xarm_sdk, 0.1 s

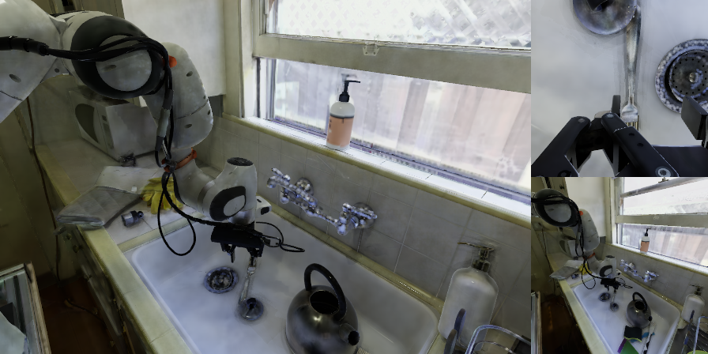R 575 28 -77, 1 1 -100, -62 78 0, 60. Camera 174 -527 575, 59 67 -46, 76 -65 2
arm.set_servo_cartesian([574.9, 27.8, -77.4, -179.9, 0.9, -141.5])
arm.set_gripper_position(575)

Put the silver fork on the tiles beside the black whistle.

arm.set_servo_cartesian([580.5, 28.2, -87.3, -179.7, 2.0, -141.1])
